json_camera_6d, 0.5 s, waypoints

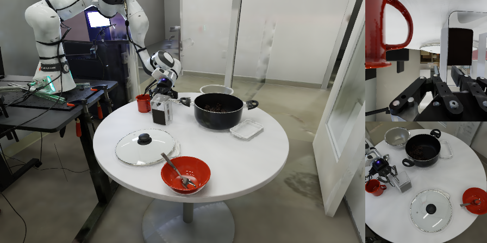R -138 -92 1104, -29 74 -61, 95 14 -28, 26. Camera 549, 0 -88 -48
{"arm": {"position": [-0.138, -0.092, 1.104], "rotation": [0.119, 0.658, 0.744, 0.951, 0.141, -0.277], "gripper": 0.026}}

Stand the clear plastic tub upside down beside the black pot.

{"arm": {"position": [-0.124, -0.116, 1.127], "rotation": [0.123, 0.652, 0.748, 0.950, 0.140, -0.278], "gripper": 0.030}}
